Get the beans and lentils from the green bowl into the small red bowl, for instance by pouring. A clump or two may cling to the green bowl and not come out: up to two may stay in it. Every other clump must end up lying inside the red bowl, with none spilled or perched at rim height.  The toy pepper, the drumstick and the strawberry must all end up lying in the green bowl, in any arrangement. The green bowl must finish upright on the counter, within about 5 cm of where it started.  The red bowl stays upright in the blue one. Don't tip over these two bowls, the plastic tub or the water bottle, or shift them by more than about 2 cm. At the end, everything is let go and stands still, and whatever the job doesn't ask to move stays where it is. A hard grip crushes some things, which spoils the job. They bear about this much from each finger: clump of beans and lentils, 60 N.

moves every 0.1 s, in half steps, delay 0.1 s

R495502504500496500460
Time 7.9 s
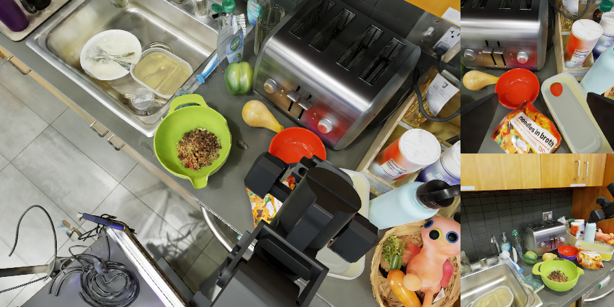C570 R533619282546565560579501438087

R492506509498494501460
R470518533497480503465
R453530552495466504487
R431544573494452505507
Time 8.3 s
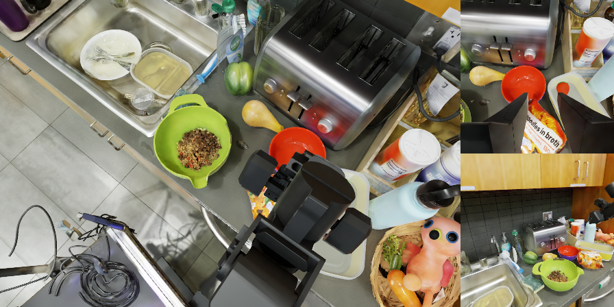C570 R529622286540567563584502446033

R420550585492444506500
R414554590492442506500
R416554590494444505500
R419556588497446505500
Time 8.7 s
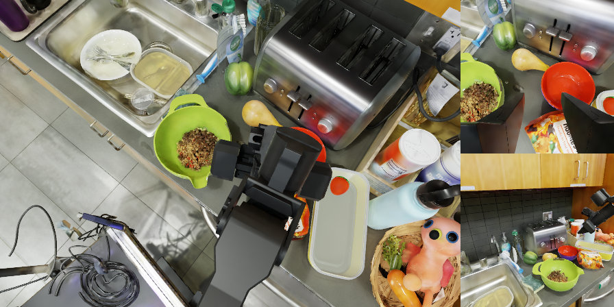C570 R514632302511572569598504480036

R418558586498448507500
R432560575499458506500
R446562563500466503500
R472544539500482503500
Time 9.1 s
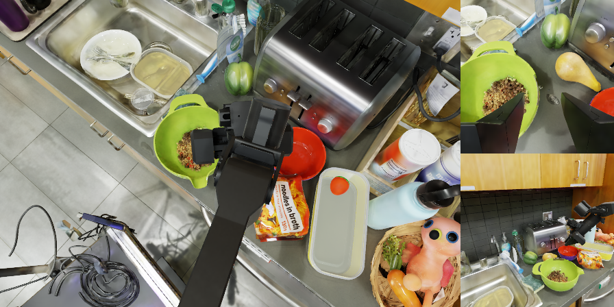C570 R498645318485573567599509513036

R488526517500492500500
R498510504
hold
hold
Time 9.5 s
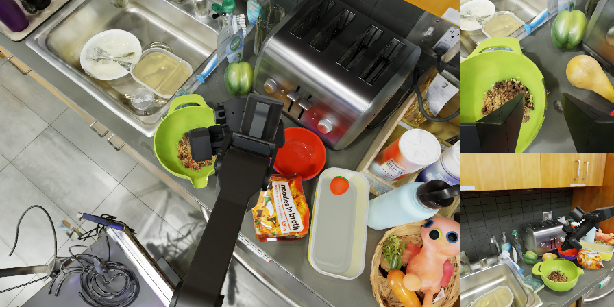C570 R496650322480573566598510519036

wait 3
R499506506
R499514508
R495548522
R493578535
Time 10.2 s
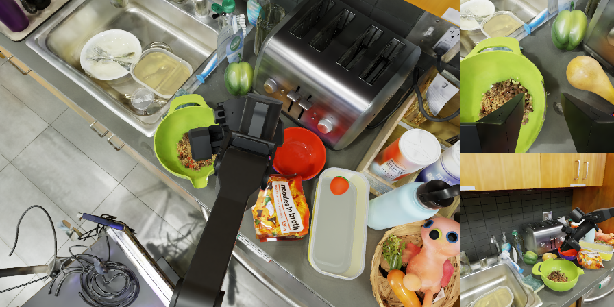C570 R496652323480572566598509519036

R494582531500498503500
R497566521
R498542510
R497522505
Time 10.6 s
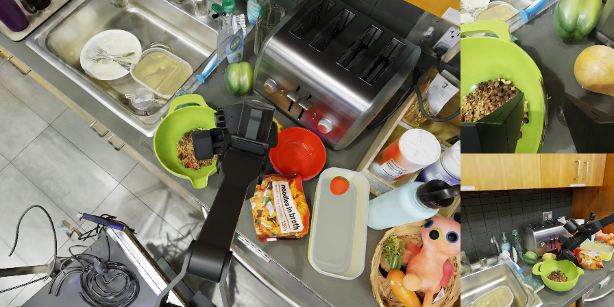C570 R495667328479572566597510520036

R500506503
hold
hold
hold
